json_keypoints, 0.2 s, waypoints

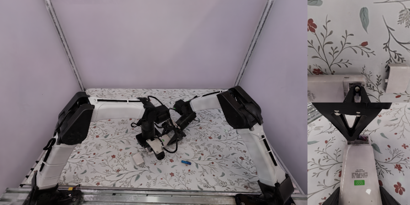R 285 -45 14, -45 70 -56, 85 53 -1, 54. L 217 35 34, -11 -4 -99, -54 84 3, 9. Camera -175 -5 653, 76 3 -65, 3 -100 -2
{"right": {"points": [338.4, -129.0, 81.8, 253.5, -65.3, 14.5, 316.4, -25.5, 14.0]}, "left": {"points": [230.1, 39.5, 153.7, 209.6, 47.3, 34.9, 225.3, 23.0, 34.1]}}

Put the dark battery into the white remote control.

{"right": {"points": [338.4, -128.9, 81.9, 263.7, -58.8, 14.5, 306.2, -31.9, 14.2]}, "left": {"points": [228.9, 36.2, 156.5, 210.1, 40.8, 37.7, 221.1, 24.0, 37.0]}}
